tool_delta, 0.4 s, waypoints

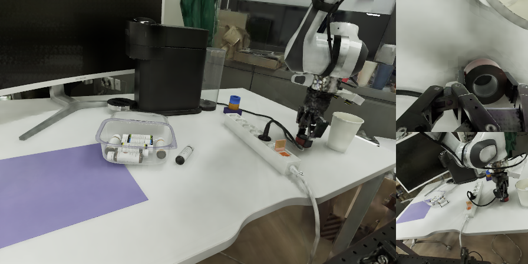R 384 319 722, 0 100 0, 9 0 -100, 51. Camera 335, 5 42 91, 99 -12 0

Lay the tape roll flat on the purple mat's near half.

R493505447499500502460
